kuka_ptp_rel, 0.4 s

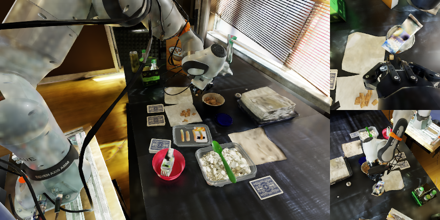R joints 15 51 -9 -91 55 143 80, 719 157 33, 18 43 -88, 92 -40 -1, 31. Camera 143 -413 572, 40 65 -65, 84 -54 -2

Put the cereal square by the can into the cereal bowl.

PTP_REL {A1 1.18, A2 2.77, A3 0.17, A4 2.23, A5 0.01, A6 1.68, A7 2.03}
GRIP(30.1)
